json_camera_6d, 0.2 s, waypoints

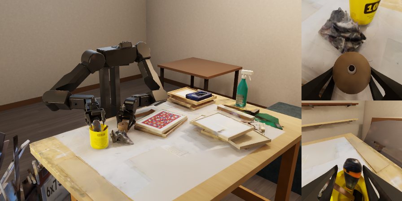R -285 127 1568, 31 56 -76, -95 17 -26, 62. L -169 166 1816, -25 89 -38, -93 -12 34, 68. Camera 806, 0 -94 -34
{"right": {"position": [-0.285, 0.127, 1.568], "rotation": [0.015, -0.807, -0.590, -0.950, 0.172, -0.260], "gripper": 0.062}, "left": {"position": [-0.169, 0.166, 1.816], "rotation": [-0.257, -0.441, -0.860, -0.933, -0.118, 0.340], "gripper": 0.068}}

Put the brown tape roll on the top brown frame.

{"right": {"position": [-0.288, 0.121, 1.573], "rotation": [0.015, -0.806, -0.592, -0.951, 0.172, -0.258], "gripper": 0.064}, "left": {"position": [-0.169, 0.155, 1.812], "rotation": [-0.257, -0.443, -0.859, -0.933, -0.118, 0.341], "gripper": 0.027}}
